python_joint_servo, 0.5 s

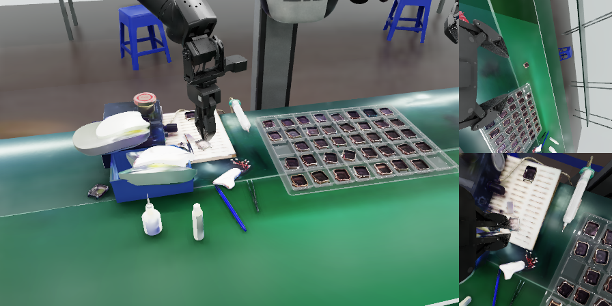R joints -63 -81 102 -123 14 23 55, 287 -355 56, 0 0 -100, 92 39 0, 11. L joints 33 9 61 -139 0 45 -76, 267 459 247, 76 -28 -59, -36 -93 -2, 92. Camera 1150 -482 650, -78 18 -60, 22 98 0
right.servo_j([-1.104, -1.415, 1.772, -2.140, 0.250, 0.399, 0.959])
right.gripper.move(0.011)
left.servo_j([0.568, 0.152, 1.063, -2.431, 0.002, 0.778, -1.329])
left.gripper.move(0.092)

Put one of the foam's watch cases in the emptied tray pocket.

right.servo_j([-1.071, -1.359, 1.792, -2.075, 0.245, 0.410, 0.904])
right.gripper.move(0.012)
